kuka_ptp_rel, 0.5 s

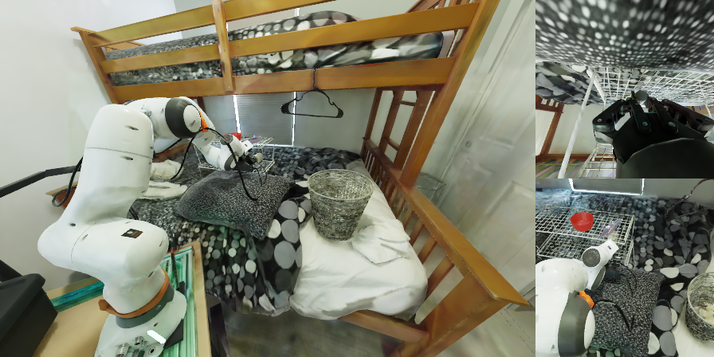R joints 55 34 -1 -107 19 188 -19, 505 619 188, 45 54 -71, -78 63 -2, 22. Camera 235 -351 620, 33 81 -48, 91 -40 -5

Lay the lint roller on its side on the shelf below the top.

PTP_REL {A1 0.18, A2 0.27, A3 -0.22, A4 0.32, A5 -0.01, A6 -0.15, A7 -0.12}
GRIP(49.5)
